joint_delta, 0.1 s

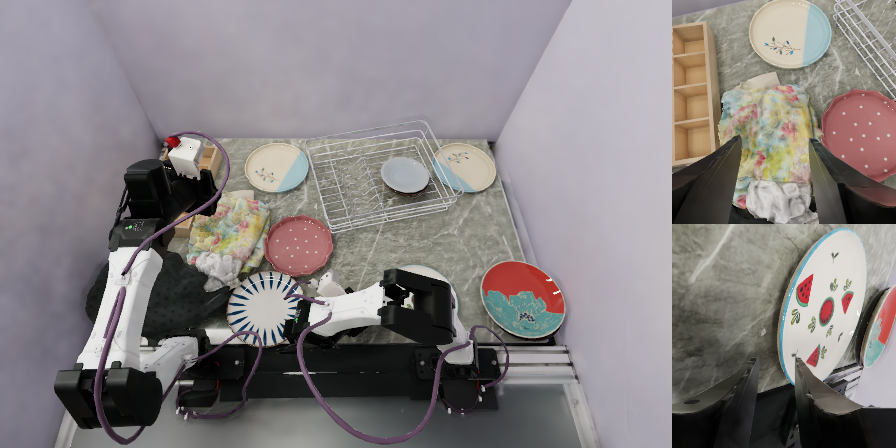R joints 82 117 71 -78 43 62, 117 -100 52, 63 -49 -61, 27 -60 75, 30. L joints 2 59 59 -27 16 8, 326 281 280, 87 -23 -43, -26 -97 0, 54. Camera -174 3 955, 52 -2 -85, -1 -100 2

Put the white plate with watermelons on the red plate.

R493488458518487493501
